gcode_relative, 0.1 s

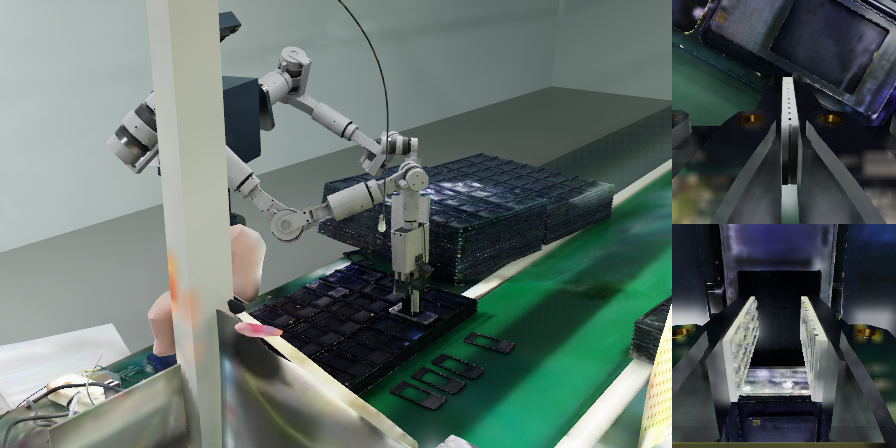R 553 -171 57, 5 -3 -100, -34 -94 1, 23. L 490 35 53, 7 -31 -95, -98 -19 -1, 0. Camera 936 -1739 849, -32 88 -34, 94 34 0

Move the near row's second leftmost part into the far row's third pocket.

T1 G91 G1 X0.1 Y0.2 Z-0.6 A0.0 B0.0 C0.0 S32.2
